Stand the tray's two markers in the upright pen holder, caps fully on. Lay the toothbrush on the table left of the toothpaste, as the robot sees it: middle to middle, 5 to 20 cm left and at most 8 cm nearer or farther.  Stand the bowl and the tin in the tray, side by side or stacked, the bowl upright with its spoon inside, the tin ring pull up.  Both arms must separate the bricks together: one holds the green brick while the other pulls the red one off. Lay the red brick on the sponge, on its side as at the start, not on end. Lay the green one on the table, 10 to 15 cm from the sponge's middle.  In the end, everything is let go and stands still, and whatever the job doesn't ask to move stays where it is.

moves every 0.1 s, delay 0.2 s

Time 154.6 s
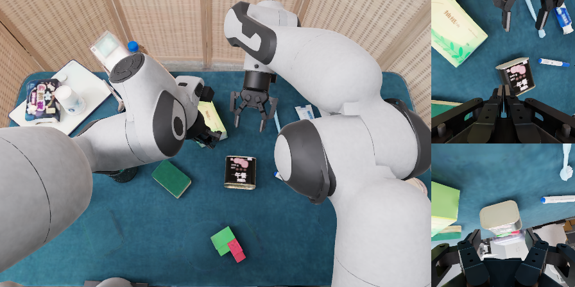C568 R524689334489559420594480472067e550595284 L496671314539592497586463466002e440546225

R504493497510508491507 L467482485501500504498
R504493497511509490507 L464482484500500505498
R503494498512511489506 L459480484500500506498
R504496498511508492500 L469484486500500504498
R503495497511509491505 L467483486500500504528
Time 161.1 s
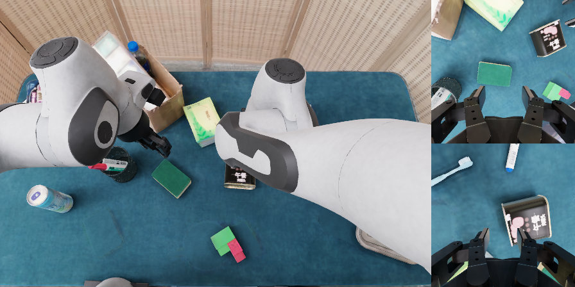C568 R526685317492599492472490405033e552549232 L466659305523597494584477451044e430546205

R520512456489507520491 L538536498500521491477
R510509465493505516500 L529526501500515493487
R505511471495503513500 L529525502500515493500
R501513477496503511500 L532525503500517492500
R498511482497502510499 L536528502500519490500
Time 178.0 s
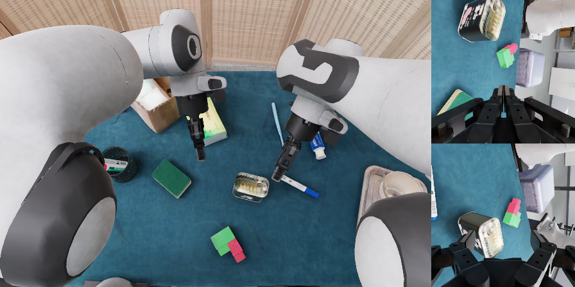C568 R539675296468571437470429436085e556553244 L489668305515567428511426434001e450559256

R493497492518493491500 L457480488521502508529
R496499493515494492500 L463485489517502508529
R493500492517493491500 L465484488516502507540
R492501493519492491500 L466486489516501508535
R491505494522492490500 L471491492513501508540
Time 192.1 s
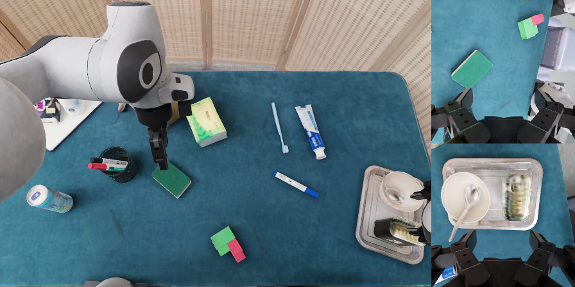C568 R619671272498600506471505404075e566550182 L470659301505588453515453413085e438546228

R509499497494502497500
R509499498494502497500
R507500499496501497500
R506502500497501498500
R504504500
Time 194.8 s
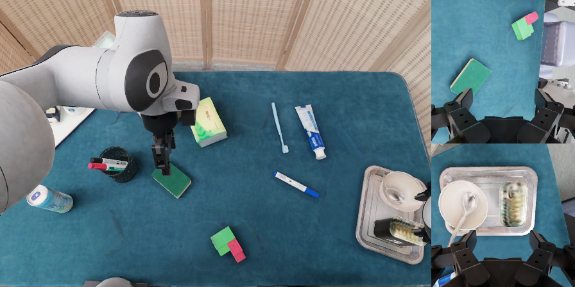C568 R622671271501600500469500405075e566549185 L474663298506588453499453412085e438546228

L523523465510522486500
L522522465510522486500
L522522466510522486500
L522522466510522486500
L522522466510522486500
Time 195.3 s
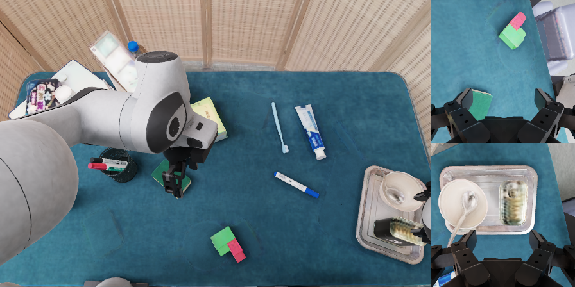C568 R621671271501600500469500405075e566549184 L484673287509590458466463414085e439546224

L522522467510522486500
L521523467509522486500
L521523467509522486500
L520523468509522486500
L519524470509521487500
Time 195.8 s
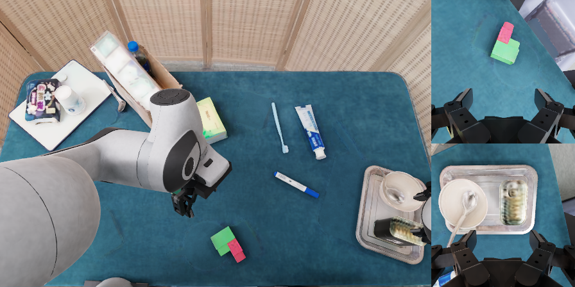C568 R621671271500600500469501405075e566549184 L494681276515591461437478425085e440546222

L516525473508519489500
L513524477507516491500
L507519485505511495500
L504520490504507497500
L503519493504504499500
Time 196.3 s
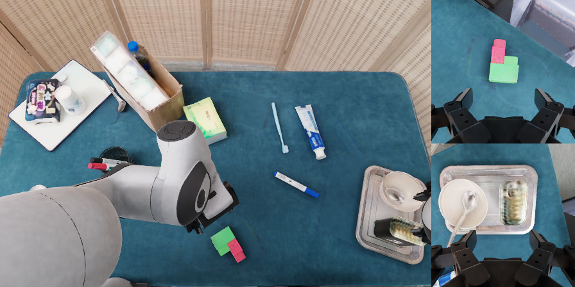C568 R621671271500600500469501405075e566549184 L501688266521591463419495442085e442546222

L503520493504504499500
L502520493503503500500
L502518493503503500500
L501517494503503500500
L500514495503502500500
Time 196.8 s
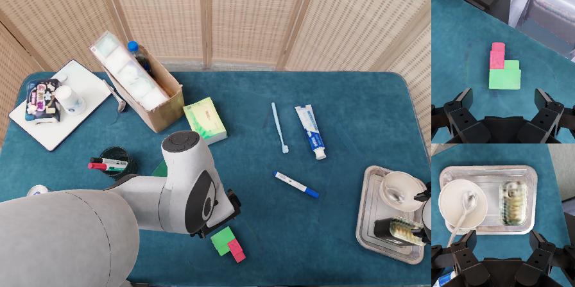C568 R621671271500600500469501405075e566549184 L504693263522590463416498446085e445547224

L500514496503502500500
L500514496503501500500
L499512497503501501500
L499510498503501501500
L498508498503501501500
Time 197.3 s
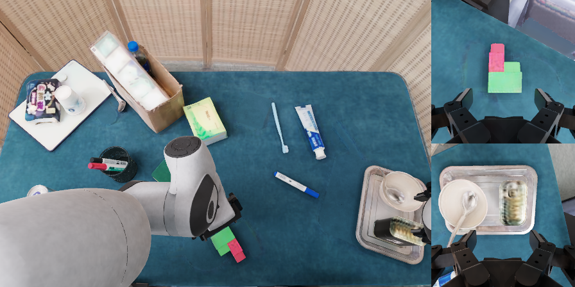C568 R621671271500600500469501405075e566549184 L504696262522590463415499447085e447547226

L499507499503501501500
L499507499503501501500
L499507499503501501500
L498506499
L498505498
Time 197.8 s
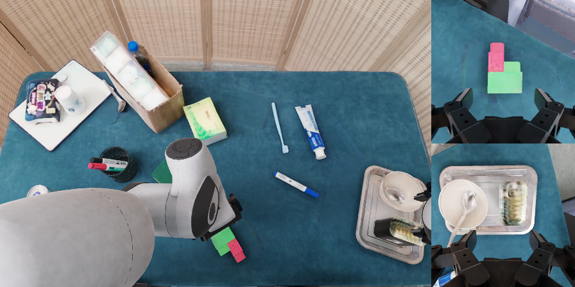C568 R621671271500600500469501405075e566549184 L505697262522591463415499448085e448547227

L498502499
hold
hold
hold
hold
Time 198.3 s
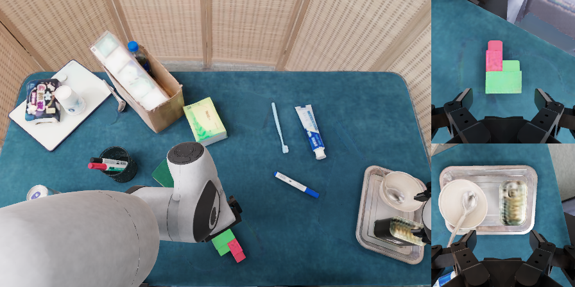C568 R621671271500600500469501405075e566549184 L504698261521591465414499448085e450548228

L501504498
L502509496
L504518493
L505526490500499500500
L505527490
L504526491
L503519495
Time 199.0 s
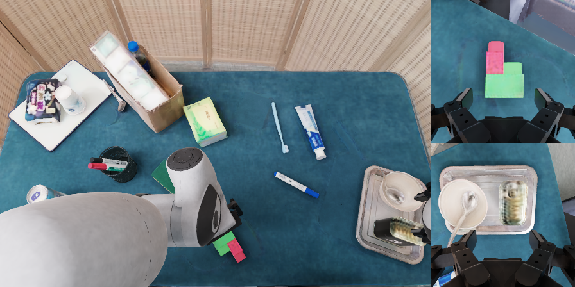C568 R621671271500600500469501405075e566549184 L505703259523591466415501447085e452549230

L505513498
L507507502
L507503503
L507501503
L506501503
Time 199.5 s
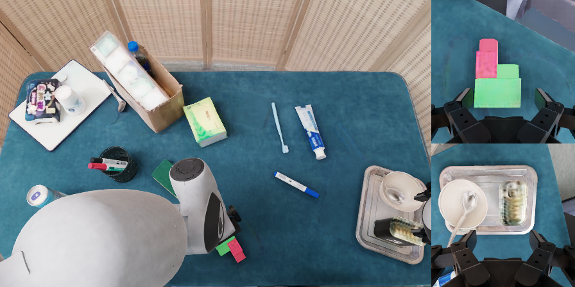C568 R621671271500600500469501405075e566549184 L505708257521591465415500447085e457551233

L506501503
L506501503
L505501502500500500460
L504502501500500500460
L502502500499500500460
L501501500499500500460
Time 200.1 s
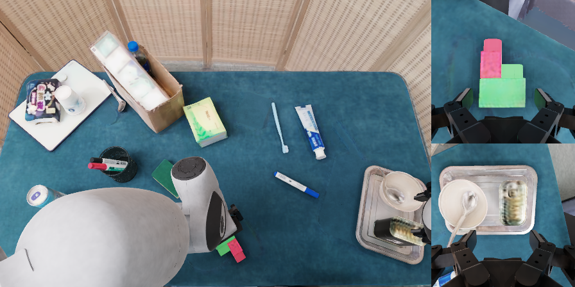C568 R621671271500600500469501405075e566549184 L506708258522591466415500447070e457551233

L499501499500500500460
L499501499500500500460
L499501499500500500460
hold
hold
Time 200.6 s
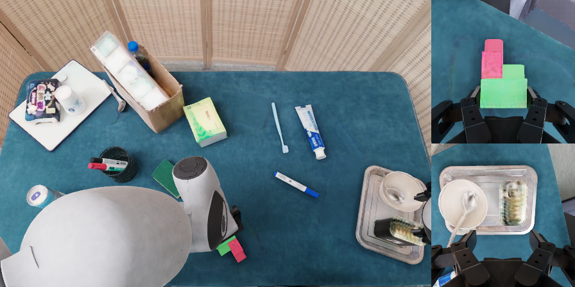C568 R621671271501600500469501405075e566549184 L507708258522591466415500447057e458551234

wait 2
L498496499
L498492499
L498483499
L498473499
L498465499
L498457499
L496461499
L493469498
L489478497
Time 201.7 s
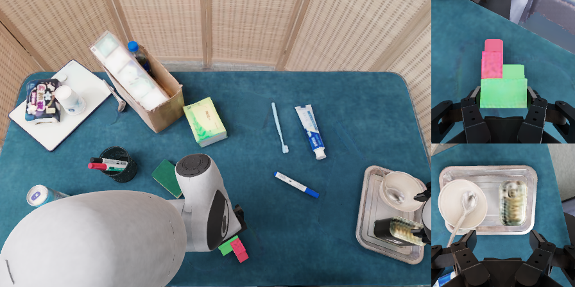C568 R621671271501600500469500405075e566549184 L509704258522591465415501448057e455550231

L488484497
L488487497
L490487498
L492486500
L496487501
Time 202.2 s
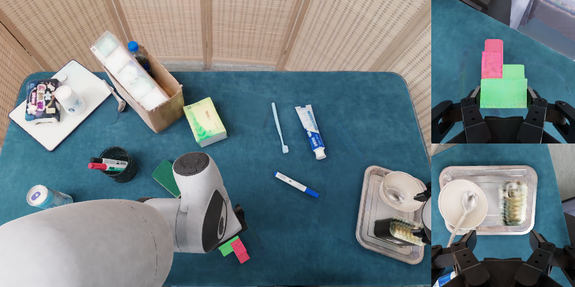C568 R621671271501600500469500405075e566549184 L508700257522591465415500448057e452548227

L499489502
L501494501
L501498501
hold
L501503500
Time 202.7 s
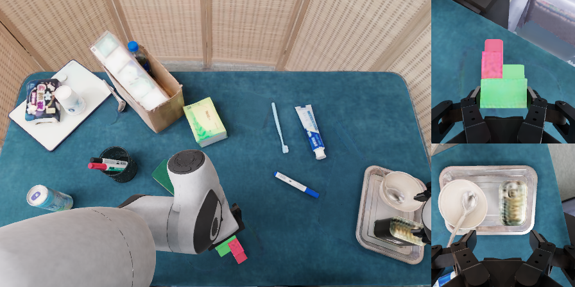C568 R621671271501600500469500405075e566549184 L506696257522591466415501447057e448547224

L501504501
L501504501
L501504501
L501504501
L501504501
L501504501
L501503501
L502502501
L503501502
L503500502
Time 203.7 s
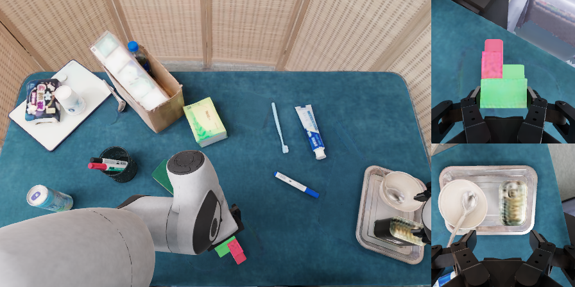C568 R621671271501600500469500405075e566549184 L506697257522591465415500447057e448547224

L502500502
hold
hold
hold
hold
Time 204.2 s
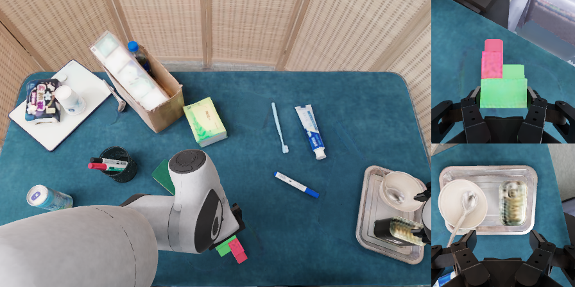C568 R621671271501600500469500405075e566549184 L506697257522591465415500447057e448547225

R496500507501499501495 L499497507500498500490
R491500514502499501495 L498495513500495500490
R481501525503498502485 L496490524500489501490
R472502534504498504490 L494486532500484501490
R471502533503499505491 L494485530500485500490
R468503535503500505492 L494483529500485500490
R466502535503501505492 L494481528500485500490
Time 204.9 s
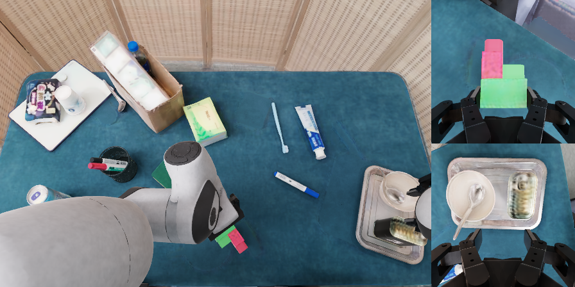C568 R617671277500600504472504404059e568549185 L506695264524592468420500439057e447547225

R464502538503501505493 L494479528499484500490
R471501529502501504500 L496480520499488499490
R469501528502501505500 L495479520499487499490
R466501528502501506500 L495477520499486499490
R461500531502501506500 L494475524499484499490
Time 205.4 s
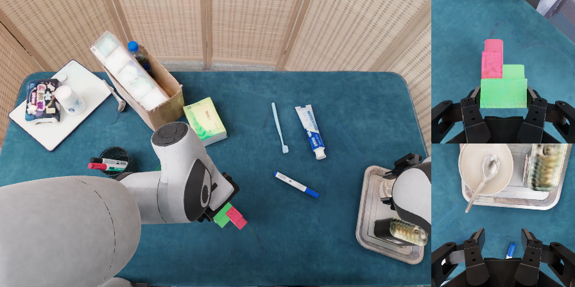C568 R606672289495600508476507403052e571548191 L503692277529592474433500426057e446547227

R468500525502501505500 L495478517499488499490
R466500525501501505500 L495477518499488498490
R463501525501501506500 L495477520499487498490
R457501527501501507500 L494475524499485498490
R465501522501501505500 L495478517499488499490
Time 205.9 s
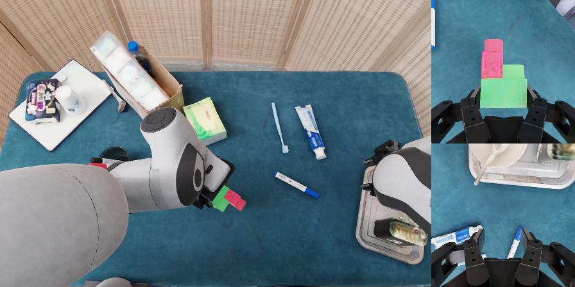C568 R595672297490599511478509403052e573547195 L502688286532592479445500417057e444547227

R463501520500501505500 L495477518498487499490
R459501519500501506500 L495477519498486498490
R453500520500501507500 L495475523498485498490
R462500516500501506500 L496478516499488498490
R460500515500501506500 L496478517499488498490
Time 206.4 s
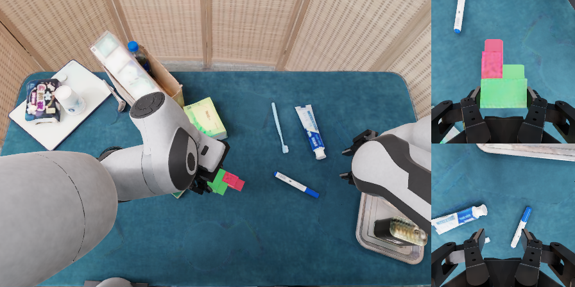C568 R583673303483598513479509403052e573547200 L500684296535592485460500408057e443547227

R457500514499501506500 L496478518498487498490
R451500514499500507500 L495476522498486498490
R460500511499500506500 L496479516499489498490
R458501511499500506500 L496481512499491498490
R456501510499500507500 L497483508498492499490
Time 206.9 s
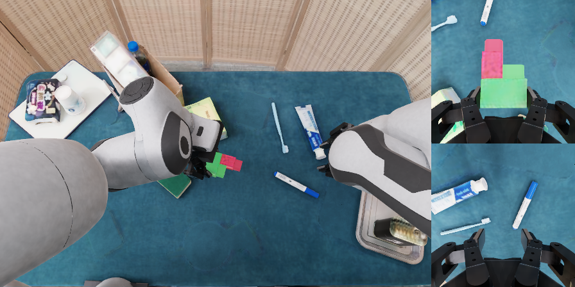C568 R567673308476596512482508402052e573546204 L498679306538592492476501403057e442547228

R450501511499500507500 L498484509498491499490
R460500509499500506500 L499485506498493499490
R458500506498499506500 L499487503499495499490
R455500504498499506500 L499489500499497499490
R449500503498498507500 L499490499499497499490
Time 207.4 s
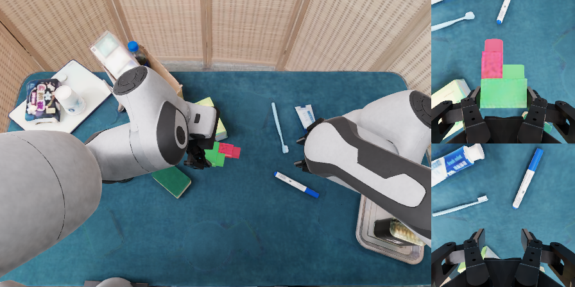C568 R554673310471595511483506402052e573546208 L497677311539592494484501401057e442547228

R458500502498498506500 L499490498
R457500501498498506500 L499491497
R459500500498499505500 L499491497
R458500500498499505500 L499491497
R461499500498499505500 L499491497
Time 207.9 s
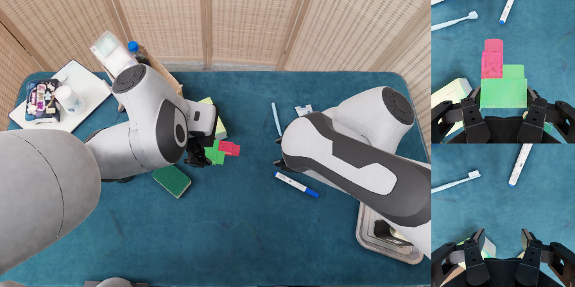C568 R540674311465593509485503401052e571546212 L497676311539592495486501401057e441547228

R465499501498500504500 L500491496
R470499502499500503500 L500492496
R475499503499501503500 L500494496
R477499502499501503500 L499497496
R479499502499501503500 L499500496
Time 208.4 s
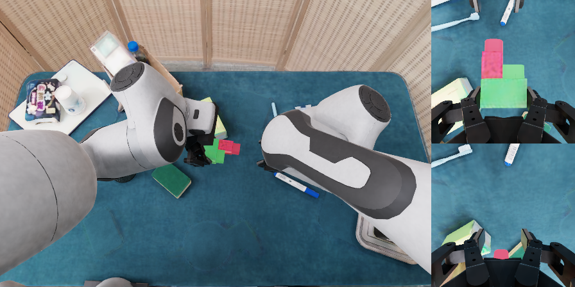C568 R530674310462592507487502401052e569546215 L497674312540592495487500401057e441546227

R480499502 L499502497
R483498501 L499503497
R482498501 L500502499
R482498502
R483498501
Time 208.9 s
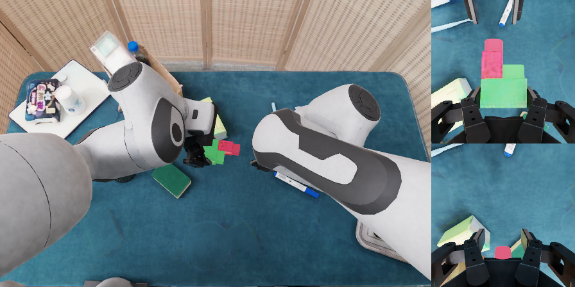C568 R526674311461592506487502401052e567546216 L497674311540591495487500401057e440546226

R485498501
R488499501499502502500
R489498501498502502500
R489498501498502502500
R490498500
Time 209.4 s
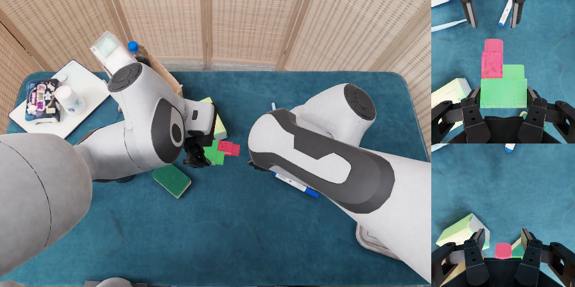C568 R524674311461592506488502401052e566546217 L497674310540592494487500401057e440546226

R493499499
R496500498
R499500498
hold
hold
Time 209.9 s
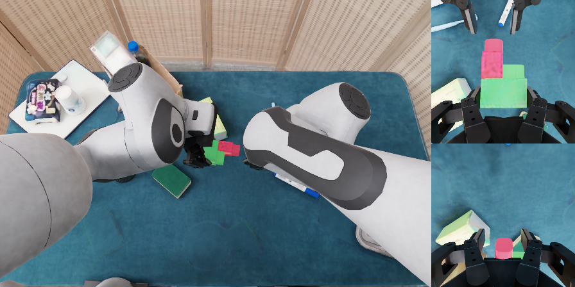C568 R522674311460592506486501401052e565546217 L497674310540592494487500401057e440546226

hold
hold
hold
hold
hold
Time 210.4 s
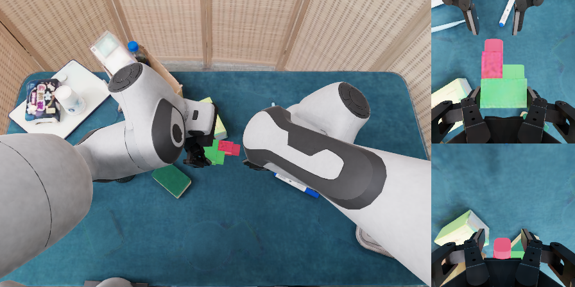C568 R521674311460591505486500401052e565546218 L497674311540592495487500401057e440546226

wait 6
R494499501
R489499502
R480499503
R471499504
R469501504
R472503505501500499500
R479505505
R486506505
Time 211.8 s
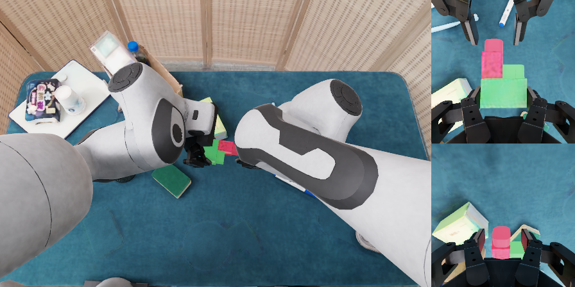C568 R514672311458591505487500401052e564546218 L497674311540592495487500401057e440546226

R491506505
R494505505
R495505505
R496504504
R496504504
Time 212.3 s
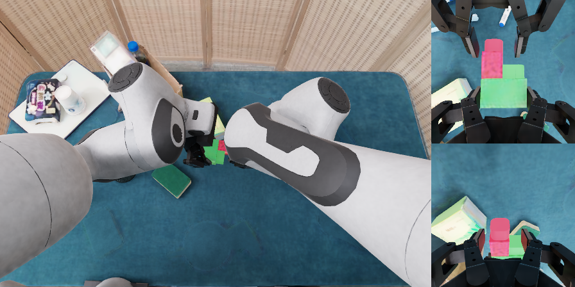C568 R512673312458591504487499401052e562546219 L497674311540592495487500401057e440546226

R496504504
R496504503
R497504502
R499503501500500499460
R500501501500500500460
R501499501500500500460
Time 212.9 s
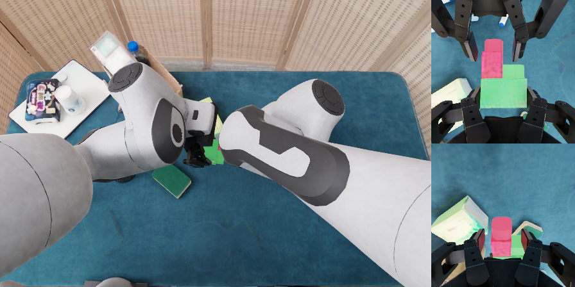C568 R511674312460591506486501401051e561546220 L497674311540592495487500401057e440546226

R501498501500500501466
R500498499500500501473
R500498499500500501473
R500498499500500501473
hold
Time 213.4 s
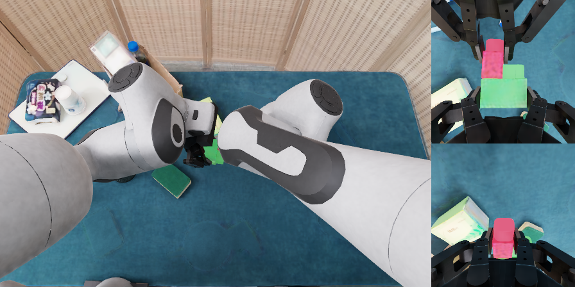C568 R511674313460591506486501401027e560546221 L497674311540592495487500401057e440546226

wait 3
R506499498
R512499497
R520499496
R526499495
R526498494 L498501499
R528499493 L497501498
R529499492 L495501498
R526498492 L496501498
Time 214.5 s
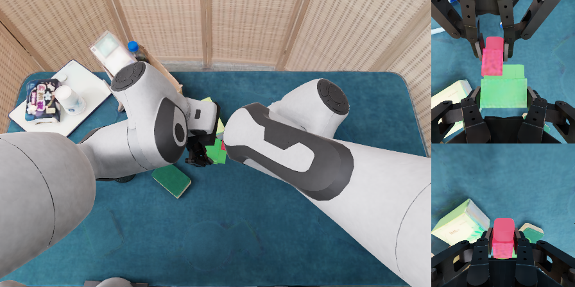C568 R514674313459591506485500401027e561546221 L498674311540592495487500401057e441546226

R521496492 L496501497
R518496490 L497500498
R515496487500497499490 L498499499
R515497486500496499490 L499498500
R515497486500496500490 L500498500
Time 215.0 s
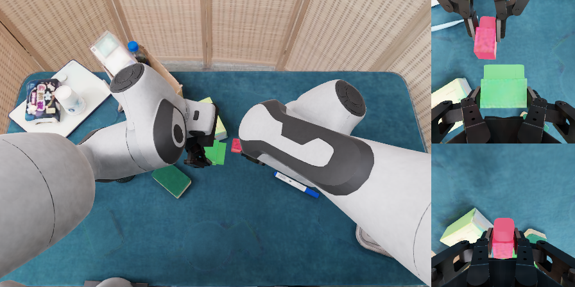C568 R520674314459591508483501401027e563546220 L497675311540592495487500401057e440546226

R512497486499497500490 L500498500
R510497486499497500490 L500498500
R507497487500497500490 L500498500
R506497487500497499490 L500498500
R506498487500496499490 L500498500
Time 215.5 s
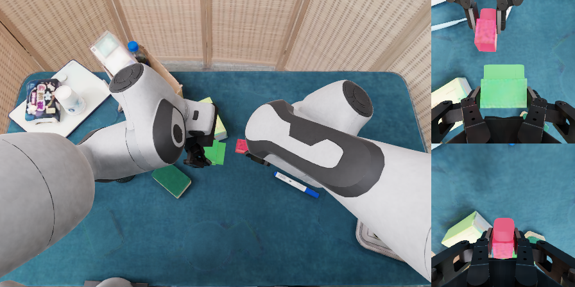C568 R523674314459591508483501401027e564546219 L497675311540592495488500401057e440546226

R506498488500497499490 L500498500
R505497489 L501498500
R503497492 L501498500
R501497496 L501498500
R499499499 L501498500
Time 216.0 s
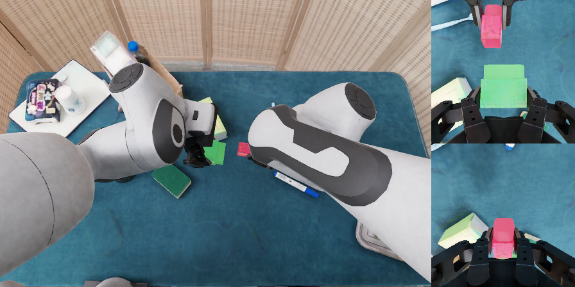C568 R524674311460591507486501401027e566546217 L497674311540592495487500401057e440546226

hold
R499502502
R499502502
R499502502
R499502502
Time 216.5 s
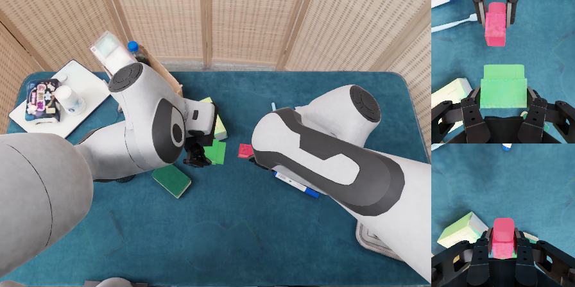C568 R524673310459591507486501401027e567546215 L497674311540592495487500401057e440546226

R499502502
R500502502
R500502502
R501502502
R501502502
R501502502
R501502502
R501502502
R501502502
R500501503
R500500503
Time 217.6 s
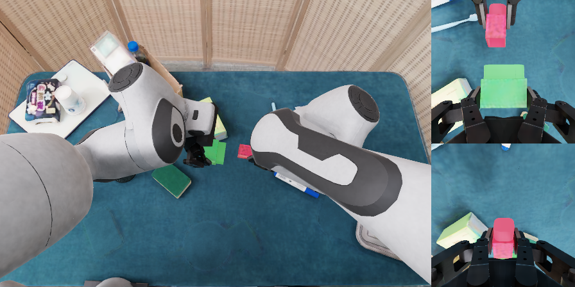C568 R524674310460591506486501401027e567546216 L497674311540592495487500401057e440546226

R500500503
R499500501
R499500500
hold
hold
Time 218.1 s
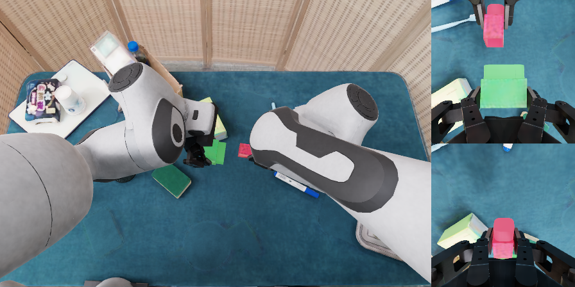C568 R524674311460592506486501401027e566546216 L497674311540592495487500401057e440546226

L498505494500504500490
L497509488500508500490
L493517477500514500490
L490525468500519501490
L488530462500522501490
L488533460500523501490
L492525471500517501490
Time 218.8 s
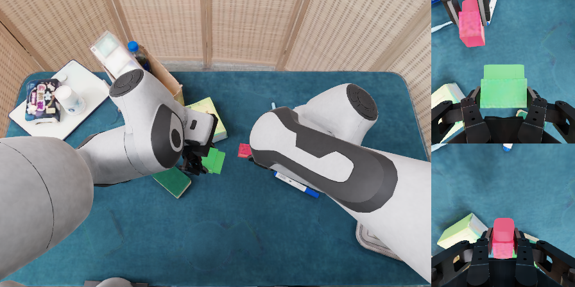C568 R524674311460592506486501401027e566546216 L495678304539592489472500404057e440546226

L494525471500517501490
L495527470500520500490
L497523476500516501490
L495528474500517501490
L494532471500518501490
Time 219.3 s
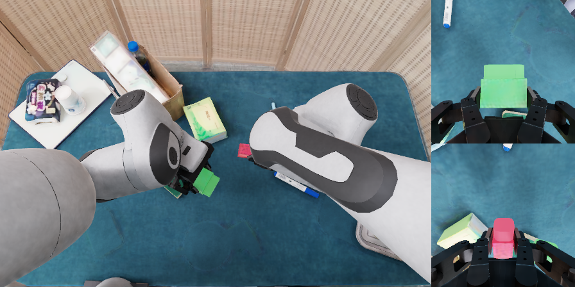C568 R524674311460592506486501401027e566546216 L491686292535591480450500414057e441546226

L495529476500515501490
L497538483500511501490
L499545490500507501490
L500540496501505501490
L500539499501503503490
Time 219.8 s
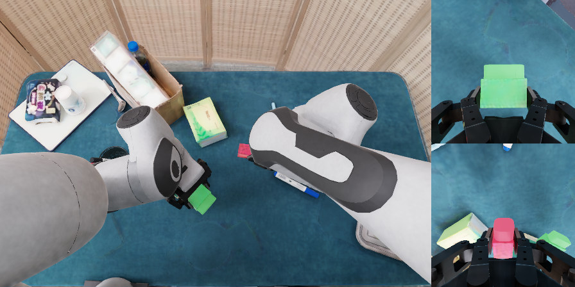C568 R524674311460592506486501401027e566546216 L489693283532591473435500424057e443547229

L501536502501502503490
L503529505
L503524506
L503518506
L503513506
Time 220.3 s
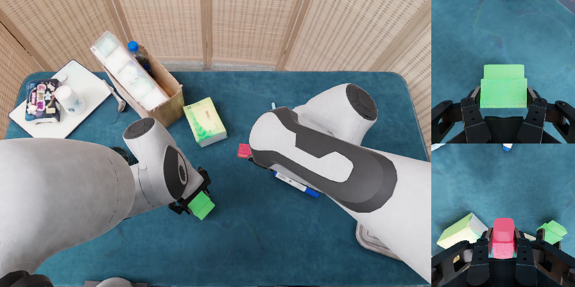C568 R524674311460592506486501401027e566546216 L489703281531590471433499426057e448550237

L503510506
L502509505
L502509505
L502509504
L502509503502500501521
